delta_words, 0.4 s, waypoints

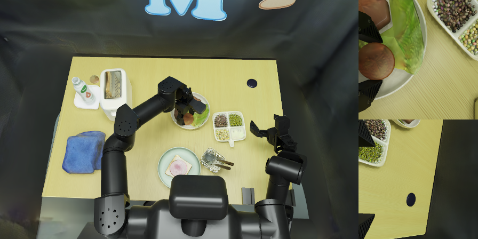R 375 1124 455, -21 58 79, 96 -1 26, 108. L 25 1239 501, 11 99 -9, -64 0 -77, 66. Camera 1256, -1 93 37, 100 1 0

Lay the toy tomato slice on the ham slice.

L right 1 up 23 away 2 close 8
